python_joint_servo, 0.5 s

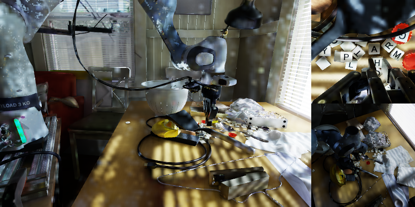R joints -9 45 1 -95 -2 142 19, 672 -87 25, 0 0 -100, 41 91 0, 17. Camera 151 -671 315, 40 88 -27, 91 -42 1
arm.servo_j([-0.150, 0.792, 0.019, -1.666, -0.030, 2.478, 0.326])
arm.gripper.move(0.017)

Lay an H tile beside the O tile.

arm.servo_j([-0.168, 0.498, 0.040, -1.949, -0.034, 2.465, 0.233])
arm.gripper.move(0.000)
